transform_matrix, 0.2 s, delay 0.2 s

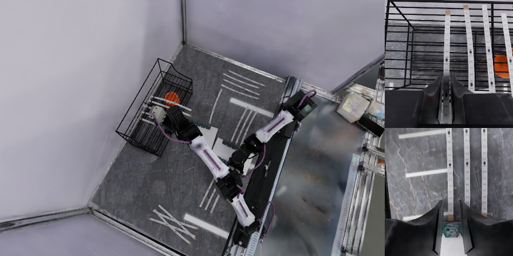R 164 111 32, 6 75 -66, 100 -9 -1, 24. L 575 59 175, 82 4 -57, 4 -100 -1, 8. Camera 305 291 1142, 12 -28 -95, -91 -42 1
right matrix: 0.065 0.996 0.060 0.164 0.658 -0.088 0.748 0.111 0.751 -0.009 -0.661 0.032; gripper: 0.024
left matrix: 0.572 0.038 0.820 0.575 0.016 -0.999 0.035 0.059 0.820 -0.007 -0.572 0.175; gripper: 0.008

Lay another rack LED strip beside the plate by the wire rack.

right matrix: 0.174 0.964 0.203 0.198 0.632 -0.268 0.727 0.076 0.755 0.002 -0.656 0.086
left matrix: 0.513 0.008 0.859 0.546 -0.002 -1.000 0.010 0.064 0.859 -0.007 -0.513 0.215; gripper: 0.000
